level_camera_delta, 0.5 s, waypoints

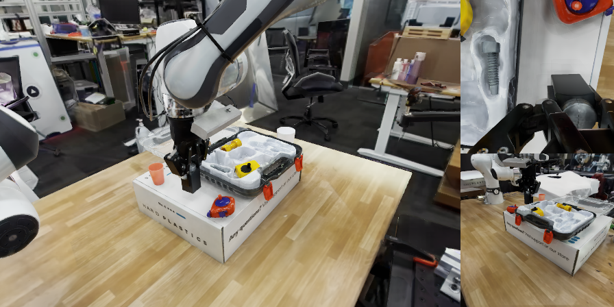R -106 376 551, -1 100 -4, -52 -3 -85, 35. Camera 543, -1 49 87, 100 3 0

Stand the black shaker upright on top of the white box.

R494526508504502499465
